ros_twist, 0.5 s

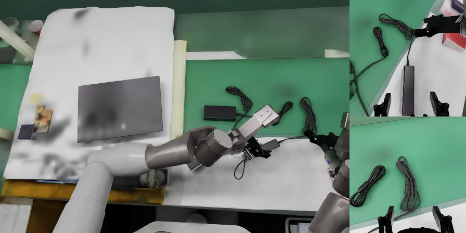R 382 -444 44, 69 -15 -70, -22 -98 0, 70. L 324 -210 118, 21 -68 -70, -85 -47 21, 70. Camera 148 -1 832, 35 11 -93, 4 -99 -10

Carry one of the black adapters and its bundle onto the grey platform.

right_twist: {linear: {x: 0.000, y: 0.000, z: 0.000}, angular: {x: 0.00, y: 0.00, z: 0.00}}
right_gripper: {position: 0.070}
left_twist: {linear: {x: -0.037, y: 0.021, z: -0.082}, angular: {x: 0.38, y: -0.19, z: -0.12}}
left_gripper: {position: 0.070}
